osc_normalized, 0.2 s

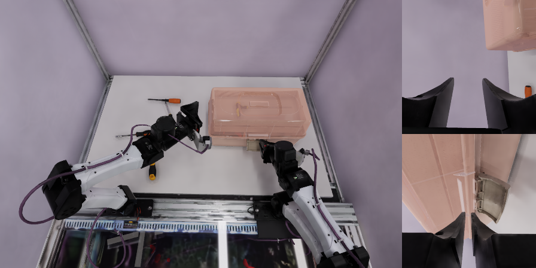R 245 -243 146, 86 -3 -51, -51 2 -86, 10. L 299 30 293, 70 -70 -13, -9 9 -99, 45. Camera -205 -8 944, 52 2 -85, 3 -100 -1

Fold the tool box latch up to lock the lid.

[0.003, 0.001, 0.001, 0.002, -0.004, 0.006, 0.79, 0.000, 0.000, 0.000, 0.000, 0.000, 0.000, 0.00]
